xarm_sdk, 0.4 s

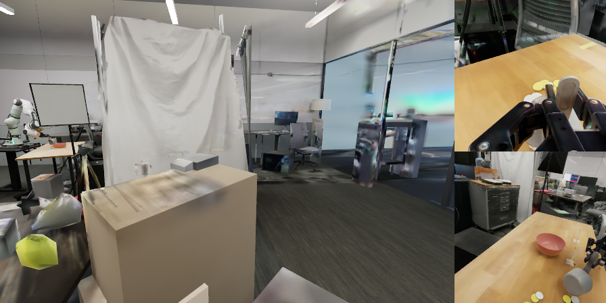R 435 56 158, 25 92 -30, 97 -25 2, 20. Camera 2899 -3476 615, 7 98 -20, 100 -7 0
arm.set_servo_cartesian([434.9, 56.1, 158.4, 175.5, -72.2, 79.7])
arm.set_gripper_position(201)

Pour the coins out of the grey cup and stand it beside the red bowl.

arm.set_servo_cartesian([507.4, 60.4, 149.4, 179.4, -72.9, 78.5])
arm.set_gripper_position(0)
